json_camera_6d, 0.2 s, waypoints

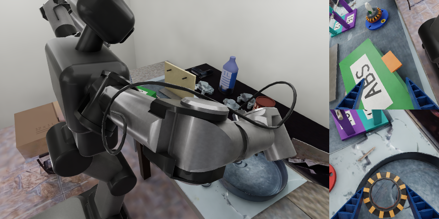R 255 142 749, -3 29 96, 100 -5 5, 64. L -209 -118 1080, 56 82 -9, -83 56 -6, 64. Camera 659, 0 -79 -62
{"right": {"position": [0.255, 0.142, 0.749], "rotation": [-0.058, -0.957, 0.283, 0.998, -0.046, 0.050], "gripper": 0.064}, "left": {"position": [-0.209, -0.118, 1.080], "rotation": [-0.002, -0.110, -0.994, -0.828, 0.558, -0.060], "gripper": 0.064}}

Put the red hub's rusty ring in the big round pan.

{"right": {"position": [0.263, 0.178, 0.775], "rotation": [-0.035, -0.958, 0.285, 0.999, -0.028, 0.029], "gripper": 0.053}, "left": {"position": [-0.209, -0.117, 1.080], "rotation": [0.002, -0.112, -0.994, -0.825, 0.561, -0.065], "gripper": 0.064}}
